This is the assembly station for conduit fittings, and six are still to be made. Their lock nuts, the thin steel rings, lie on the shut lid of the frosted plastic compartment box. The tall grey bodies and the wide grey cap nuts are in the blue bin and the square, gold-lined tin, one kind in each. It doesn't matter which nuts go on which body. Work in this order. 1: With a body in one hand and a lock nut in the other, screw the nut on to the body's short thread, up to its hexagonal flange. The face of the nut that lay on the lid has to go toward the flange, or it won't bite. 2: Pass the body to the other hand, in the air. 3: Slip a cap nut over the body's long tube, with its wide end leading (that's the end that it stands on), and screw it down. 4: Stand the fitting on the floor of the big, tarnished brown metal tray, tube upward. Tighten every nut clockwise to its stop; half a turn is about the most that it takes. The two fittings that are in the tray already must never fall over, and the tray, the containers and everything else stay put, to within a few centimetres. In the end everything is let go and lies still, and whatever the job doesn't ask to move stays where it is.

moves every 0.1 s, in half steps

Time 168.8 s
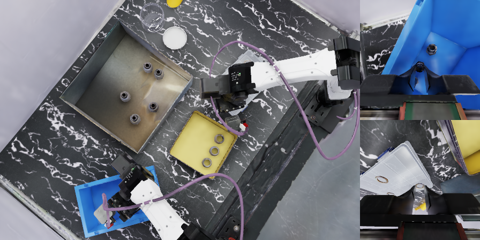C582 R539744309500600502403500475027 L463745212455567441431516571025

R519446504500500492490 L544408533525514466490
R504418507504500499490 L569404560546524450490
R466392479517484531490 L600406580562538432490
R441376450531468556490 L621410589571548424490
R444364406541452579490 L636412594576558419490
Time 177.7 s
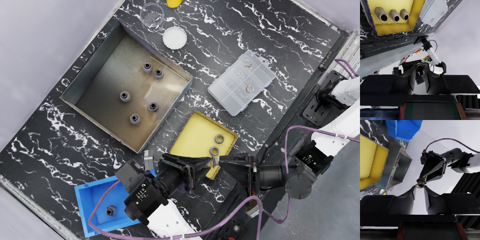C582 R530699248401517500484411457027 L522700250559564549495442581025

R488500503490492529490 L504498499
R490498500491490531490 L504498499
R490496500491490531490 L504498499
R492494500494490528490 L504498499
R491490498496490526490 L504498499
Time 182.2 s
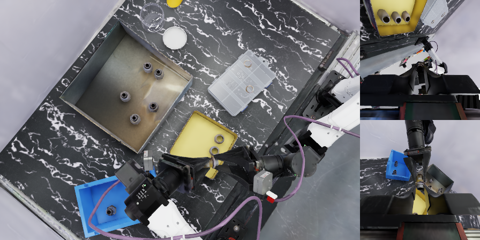C582 R527697248400497494496461592027 L522700249558565549496442582025

R500494490372484486490 L506492501
R500490492370482487490 L506494501
R501488494368482489490 L507494503
R501484496366484490490 L507494503
R502480498365486492490 L507494503
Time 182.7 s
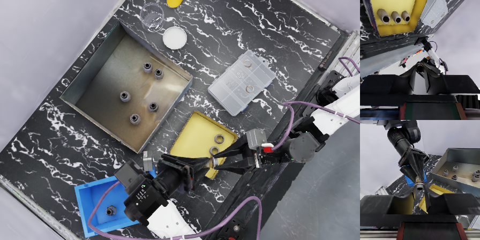C582 R527697249400499491491525596027 L521700249558565549495442582025

R500476500363488492490 L507494503
R500500500500500500490 L507496503
R500500500500500500490 L505496503
R502498502517502502490 L505496503
L503498503
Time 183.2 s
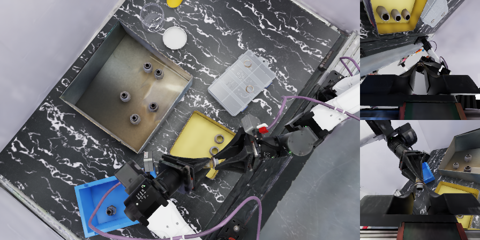C582 R527697249401499488489551585027 L522700249559564549494444582025

L503498503
R502496498477500497490 L503498503
R501494496452498495490 L503498503
R502494498437496494490 L503498503
R502494500431496493490 L503498503
R502492500427496494490 L503498503
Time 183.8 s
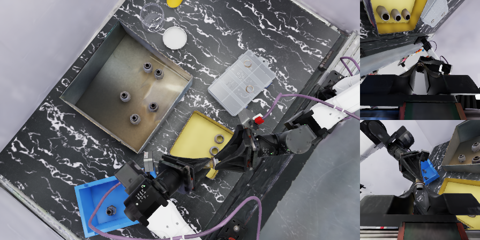C582 R527697249401501488492569572026 L522700249559564549494444582025

R502492500427496496490 L503498503
R502490502425498497490 L503498505
R500500500500500500490 L501498506
R500500500500500500490 L499498506507504503490
R500500502506500501490 L500500508509504504490
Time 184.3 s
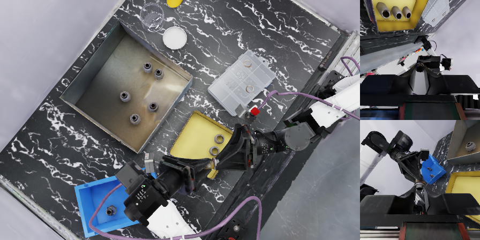C582 R527697249401501486492581558026 L522700249560564548492445583025

L500500508509504504490
L500500508509504504490
R502494500477500497490 L500500508509504504490
R502490498450498495490 L500500508509504504490
R502490500435498494490 L500500508509504504490
R500500500500500500490 L498498509510504506490
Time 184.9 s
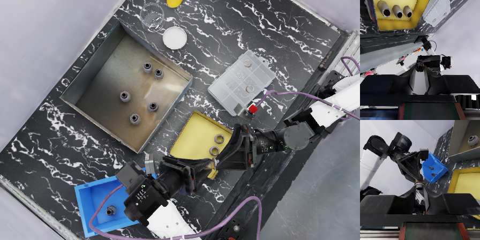C582 R527697248401501485494587549026 L523700248560565547491447584026

R500500500500500500490 L498498511512506506490
R502500500506500501490 L496500511514506507490
R502500500 L496500511512504506490
L496500511512504506490
R505498505503504503514 L496500511512504506490
R508498508502506508514 L496500511512504506490
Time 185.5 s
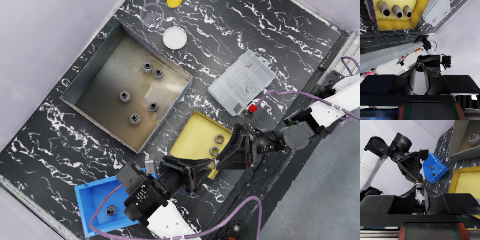C582 R527698249401501485494587549031 L523699248560564547491446584026

R513496511502506508513 L496500511512504506490
R515492513502506508500 L496502509510504508490
R515496511503504505500 L495506507508504508490
R512498509503504503500 L493508506507504511490
R510500508503504503500 L490510502505504511490
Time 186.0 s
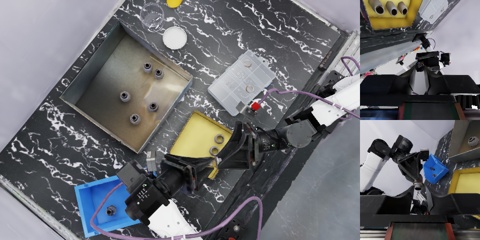C582 R528697250401499486492587549038 L524698249562561549491443582026

R510502506 L488512501502502510490
R508502506503504503500 L488512501500500508490
R508502506503504503500 L490512500499500506490
R509506504 L490510500499498506490
R508510500 L490510500497498507490
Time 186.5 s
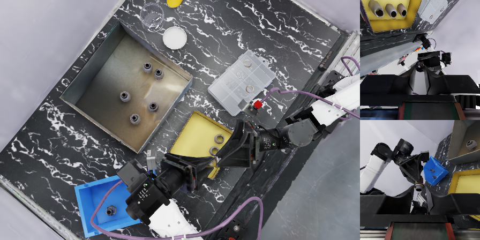C582 R528696251401497489492587549038 L524698250561561550494441581026

R505508497 L490508500497498505490
R503504495 L492504500
R503504493 L494502499
R503504495 L496500499
R503504495
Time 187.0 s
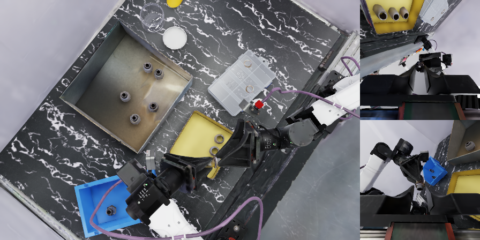C582 R529696252401497489492586550038 L523700250560563549495442581026

R501504496
R501506496
R502506498
R500506498
R500506498
R500506498
R500504500
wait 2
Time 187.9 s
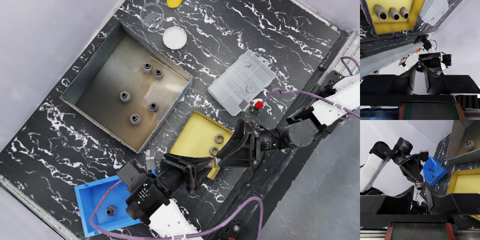C582 R529697251401497489492586550038 L523700249560563549495442581026

hold
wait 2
R501500496500504502500
R503500493502506502500
R503498493502506502500
R498498498502506502500
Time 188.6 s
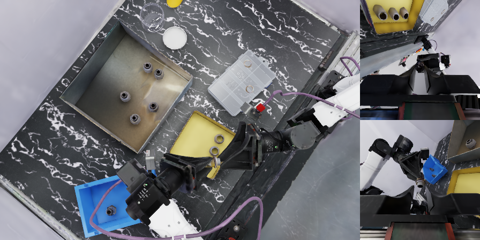C582 R530697250401498489492586550038 L523699250560563549495442581026

R495498503502506502500
R493498504
R495498503
R494498501
R496498499
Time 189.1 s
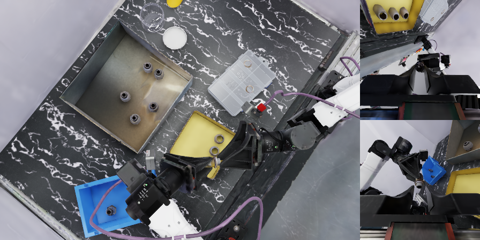C582 R530697251400498491493586551038 L523699250560563549495442581026

R495498497
R497494497
R497490497
R500486498
R500488498
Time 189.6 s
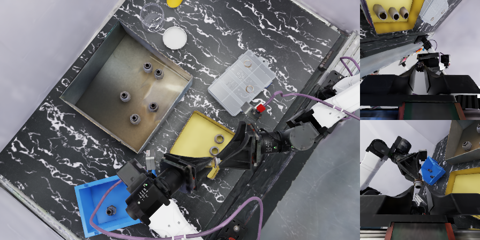C582 R529698251400498491494585552038 L523699249560563549495442581026

R500490498
R500494498
R500496500
hold
hold
hold
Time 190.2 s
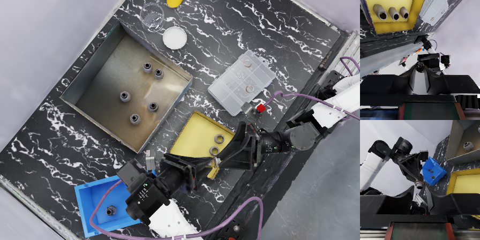C582 R529697250400497491493585552038 L523699249560563549495442581026

R500500500498500500463
R500500500498500500463
R500500500498500500475
R500500500498500500484
R500500500498500500483
R500500500498500500484
R504500501 L501496494500502500524
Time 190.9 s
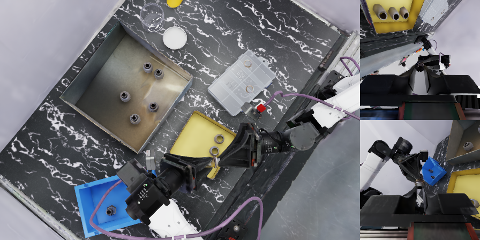C582 R529697250400497491493585552018 L523699249560563549495442581026

R507500505500502500490 L503494487498504498524
R527508510508504500490 L487486480503508503523
R545516516518506498490 L472482476509510510500
R562514529562508502490 L461512492534536539500
R567508542602512507490 L463548508556560565500
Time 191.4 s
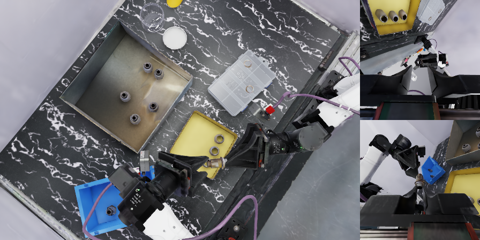C582 R535695250401495491491580560018 L519696248558563551503436577048

R561500552636514512490 L482584529571588586500
R556502557656516511490 L487604544580604601500
R551506562672518508490 L504618554583616604500
R549506563680520506490 L508624560586620606500
R547504561684520505490 L508622564587620603500
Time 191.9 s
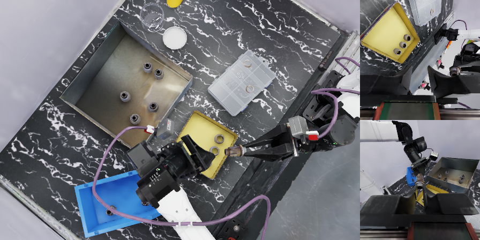C582 R545687257401488491490511599018 L523711254556569546569431521048

R544498560688520504490 L508616570587620603500
R544492558690520504490 L511606573586616597500
R545486553690520504490 L513598575585614593500
R544478549690520504490 L518592568576598579500
R544474547688520504490 L523588563565586569500
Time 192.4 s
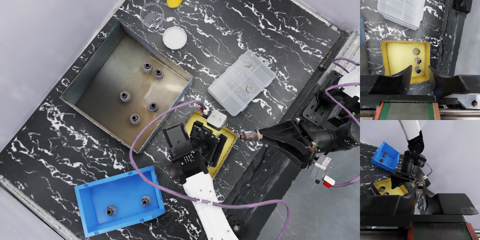C582 R553681264401490489500428570018 L530729263553574540581469450048

R541474544684520505490 L521580548543552545500
R540472540677518505490 L521572538524526525500
R534480533645516504490 L514562524509510512500
R531490526615512500490 L510558510502504508500
R520506514577508497490 L507544503499502506500
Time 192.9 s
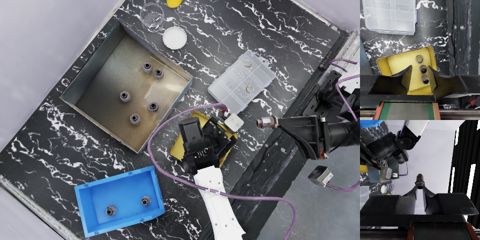C582 R561671270401492491510401487018 L536740267552576539570488430048

R510520506552506494490 L502530502500502508500
R502528502536504494490 L498522502502500508500
R500530500525502492490 L498520502499500506500
R500532500519502494490 L498520500499500506500
R500532500517502492490 L500522500
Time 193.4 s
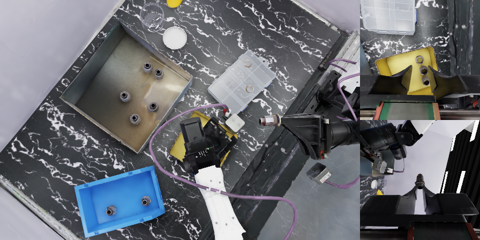C582 R562671271401493492509404473018 L536741268552576539570489429048

R500528500513502493490 L500520498
R500518500509500496490 L500514498
R500510500 L498506500
R500504500
hold
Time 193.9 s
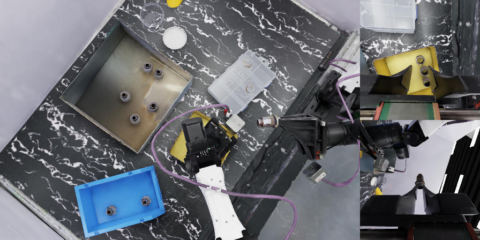C582 R562675271400497492506406467018 L536744267550577539570491429048

R500496500
R500496500
R500496500
R500496500
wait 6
L503508505503500497500
L507516513505498497500
L512524516
L517528519
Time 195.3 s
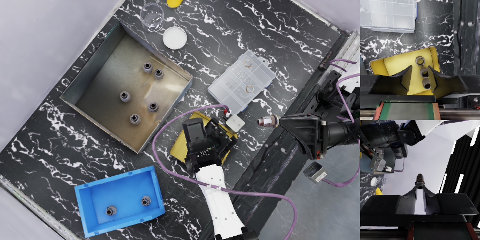C582 R562674271400496492506405468018 L537746268550577539571490430048

L517524519
L512522518504500499500
L509518512
L506516507502500500500
L503510505
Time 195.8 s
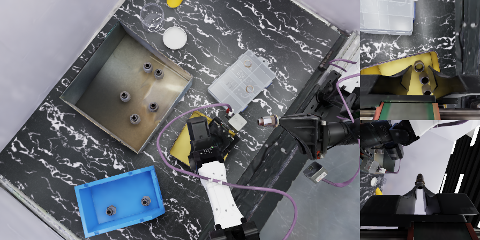C582 R562674271400496492506405468018 L539751269551577539570489430048

L501504504
L499502506
L499500504
L499500504
L499502504
hold
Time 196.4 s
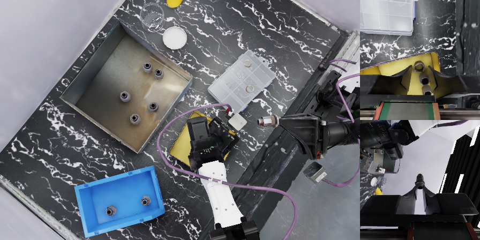C582 R562674271400496492506405468018 L539751269551577539570489430048

hold
hold
hold
hold
hold
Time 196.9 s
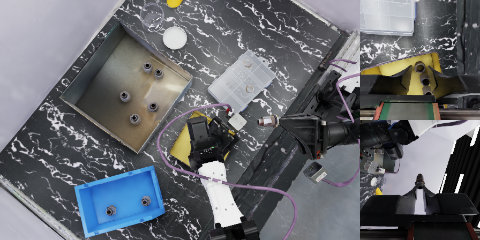C582 R562674271400496492506405468018 L539751270551576540570490430048

L500500498500500500460
L500500500500500500460
L500500500500500500462
L500498500500500500469
L500498500500500500469
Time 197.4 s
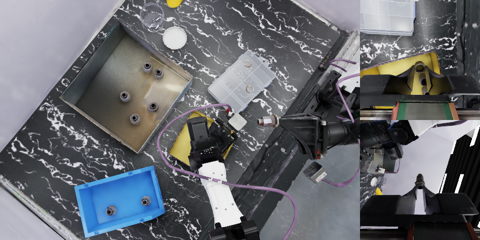C582 R562674271400496492506405468018 L540751269551576540570490430032

L500498500500500500469
L502486491496500499490
L504476481489500498490
L509448475484496493490
L514418472481490488490
L516376482466460467490
L517340492455430449490
L514320497440404427490
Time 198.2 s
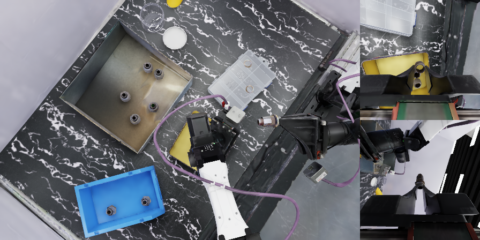C582 R562674271400496492506405468018 L542737268554576536579470446032

L511314493427390414490
L504310489417386404490
L506306490411386397490
L506304492408392394490
L505308493403396389490
